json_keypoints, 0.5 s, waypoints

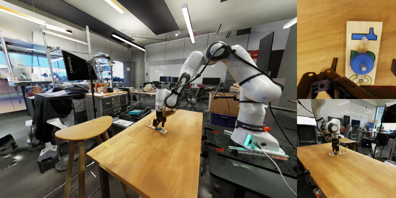R 561 103 22, 0 1 -100, 25 97 1, 83. Camera 253 811 442, 50 -84 -20, -86 -52 1
{"arm": {"points": [561.2, 101.3, 141.8, 548.7, 52.4, 21.2, 574.3, 152.6, 22.3]}}

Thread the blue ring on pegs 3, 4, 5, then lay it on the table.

{"arm": {"points": [562.7, 100.7, 141.5, 549.8, 50.2, 21.5, 575.5, 151.0, 21.4]}}
